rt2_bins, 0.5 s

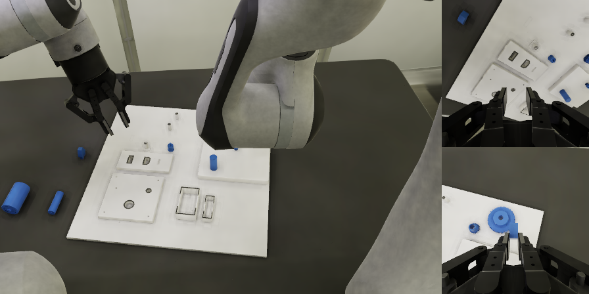R 477 -163 106, 50 1 -87, 2 -100 0, 11. L 458 123 137, -27 -26 -93, 38 -91 14, 27. Camera -151 5 702, 67 -10 -74, -15 -99 0

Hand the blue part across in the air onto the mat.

0 128 146 134 128 128 197 255 152 76 146 119 165 186 162
